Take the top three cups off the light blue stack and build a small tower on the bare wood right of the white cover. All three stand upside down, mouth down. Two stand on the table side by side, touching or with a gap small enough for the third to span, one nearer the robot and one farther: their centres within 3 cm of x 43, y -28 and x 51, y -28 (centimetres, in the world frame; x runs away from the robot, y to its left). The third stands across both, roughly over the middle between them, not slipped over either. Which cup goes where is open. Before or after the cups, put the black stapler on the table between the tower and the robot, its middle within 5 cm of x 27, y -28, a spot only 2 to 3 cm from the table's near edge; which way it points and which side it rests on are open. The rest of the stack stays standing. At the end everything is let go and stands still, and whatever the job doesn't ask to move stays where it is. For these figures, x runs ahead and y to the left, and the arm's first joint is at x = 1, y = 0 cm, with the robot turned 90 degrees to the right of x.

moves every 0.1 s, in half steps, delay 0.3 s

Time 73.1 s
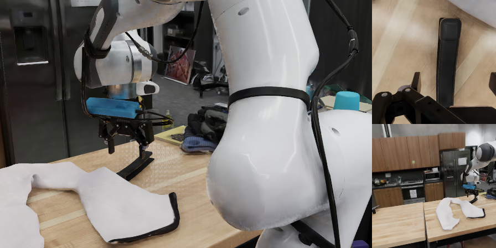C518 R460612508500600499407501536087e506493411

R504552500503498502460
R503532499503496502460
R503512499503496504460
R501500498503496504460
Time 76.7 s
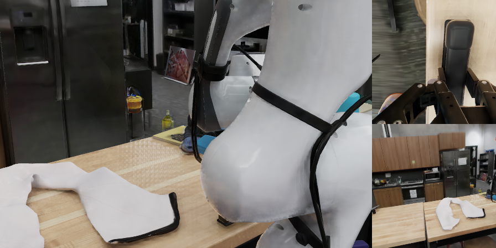C518 R531622456500600499436501577032e536471378

hold
hold
hold
hold
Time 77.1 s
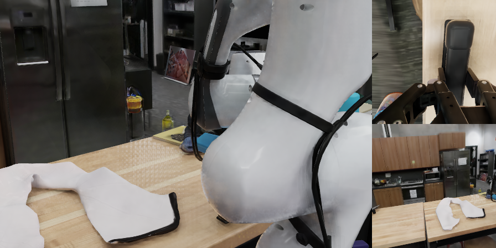C518 R531621458499600500436500577032e536471378

R501500498498500499539
R501498498498500499539
R501476498498500499540
R500454496498500499535
R506408497498500499537
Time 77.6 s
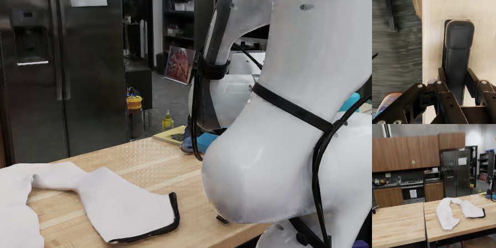C518 R531621458499600500436500577036e536471378

R514370499500502500528
R546348516501480498520
R573342529503456499511
R602354543503434499500
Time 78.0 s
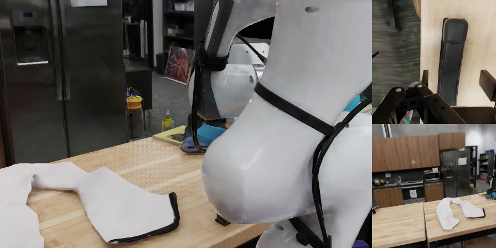C518 R531615459499600499435501576073e538471373

R621372553502424497500
R629386560500418496500
R628392566499414493500
R625394572498412492500
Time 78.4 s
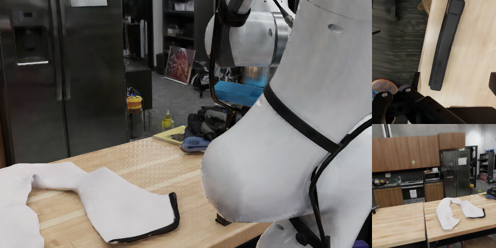C518 R537594464498600500423498563088e545471360

R622396577496410491500
R625404583496410491500
R626410590496412491500
R635438600495412493500
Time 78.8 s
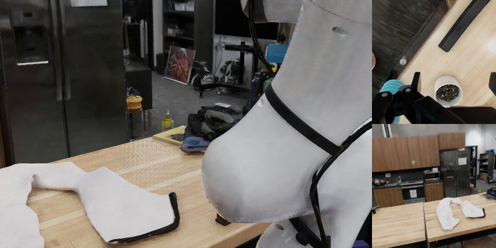C518 R556575473497600502403496525088e549471358

R642460606494412490500
R642496606494416490500
R641522605493420487500
R617536590492436486500
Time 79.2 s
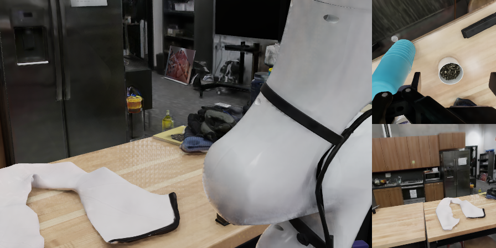C518 R577559485496600503404497473088e547472369

R597542572490450485500
R565534548491470488500
R540522527493486492500
R523512513496494495500
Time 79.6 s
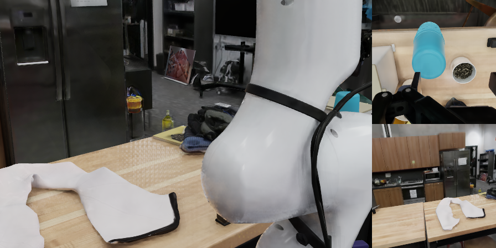C518 R594559497496600504422499438088e540475390

R515504506
R513504501
R512506500
R509508500
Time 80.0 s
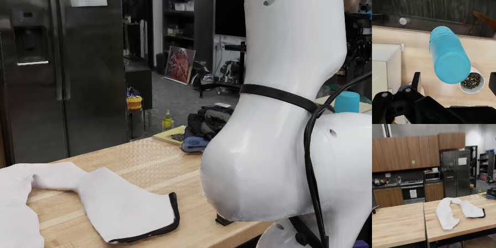C518 R599562502500600501428501430088e538479399

R505508503
R503506504
R500504504
hold
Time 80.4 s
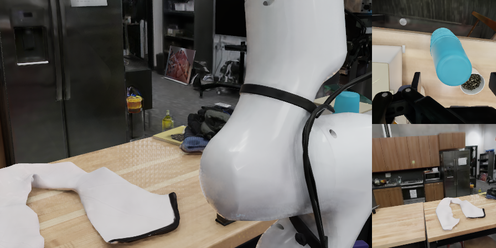C518 R601561502500600501428501430088e538479400

hold
hold
hold
hold
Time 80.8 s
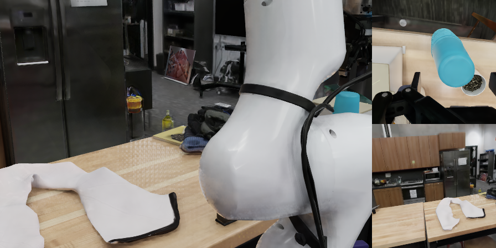C518 R601562502501600500428501430088e538480401

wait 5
R492514493
R487528490
R487550490
R489564491
R492566498
R496562500
R498544503
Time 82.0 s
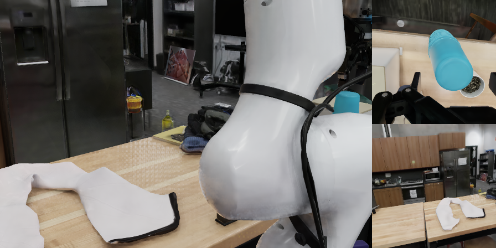C518 R600565501500600499428499430088e538480401

R502528505
R503518506504500497460
R503514506504500497460
R504514505504500497460
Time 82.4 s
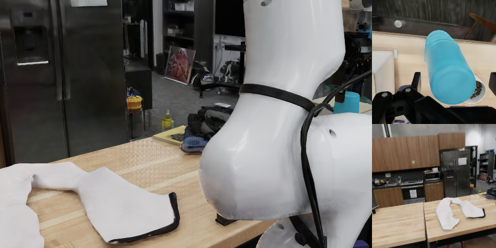C518 R599573500499600498428498431088e538480402

R504514505504500497460
R503492504504500497460
R498468503504500497460
R498434503504500497460
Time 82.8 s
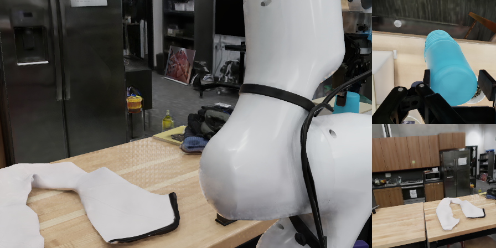C518 R599573500499600498428498431061e538480402

R497402501502500497460
R500382496
R501372494
R505374491
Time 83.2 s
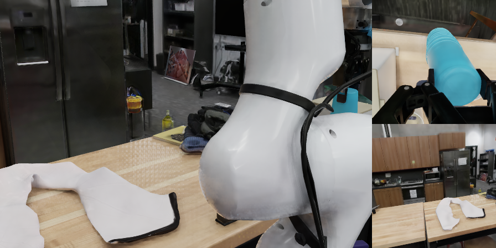C518 R599569501499600500428499430055e538480401

R507378492
R488384493
R466390495497504494490
R417434497497502494490
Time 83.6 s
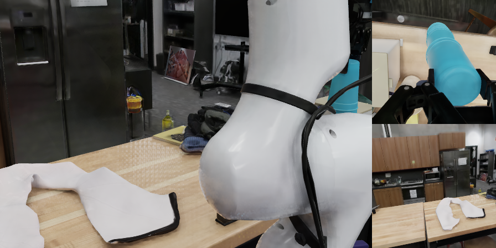C518 R597550502498600501429499430055e539478397

R370476499498502495490
R339520498498502495490
R326548493
R328564492
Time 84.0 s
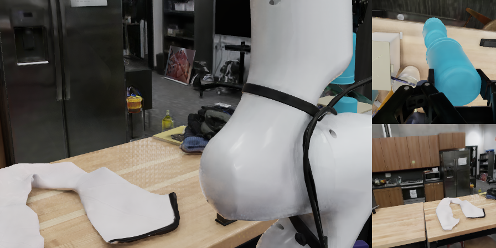C518 R591536502498600501429499430055e539476394

R334572490
R337574490
R338576488
R338574491505502498490
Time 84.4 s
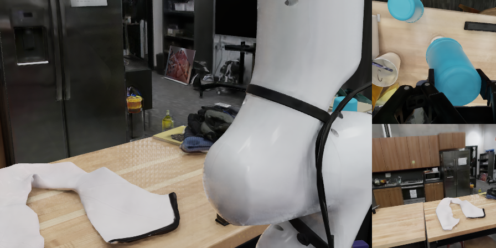C518 R564540503499600498429498430055e537474388

R338574491505502498490
R340572491506502497490
R341572494506502497490
R349586496505502496490
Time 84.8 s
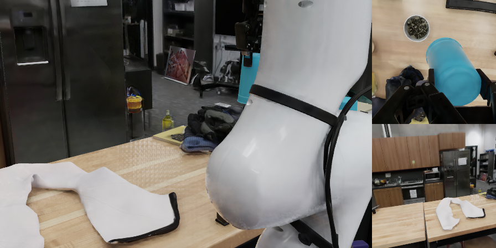C518 R538550502499600498429497430055e535473384

R358602501505502496490
R385634505504504497490
R409658507
R446670507
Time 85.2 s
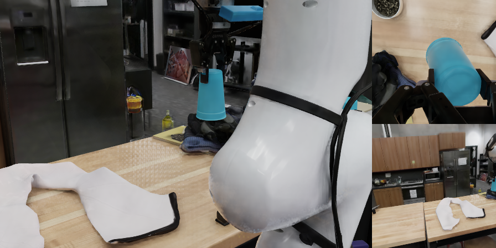C518 R513560501499600498429498430055e530473385

R474668506
R491638504
R498608503
R498580503
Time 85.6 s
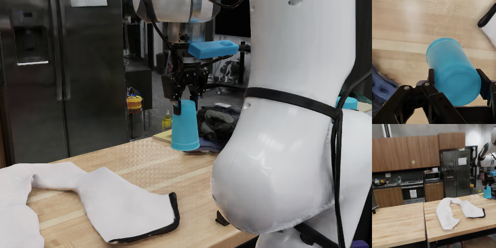C518 R499581501500600498428498430055e523476391

R498562503506496501490
R499540502506496501490
R502526501504496500490
R502514501
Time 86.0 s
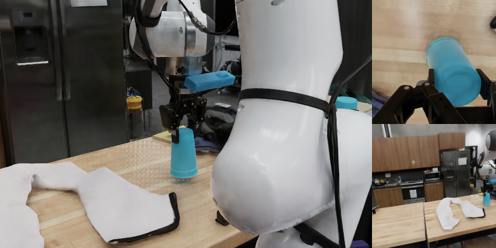C518 R498598501501600498427499432055e518480397

R502510501
R501508503
R501508503
R500508500
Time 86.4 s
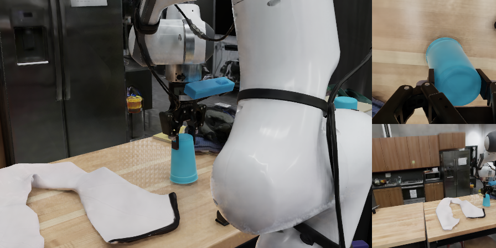C518 R498601501501600498427499432055e517480398

R501508498
R499504497
hold
hold
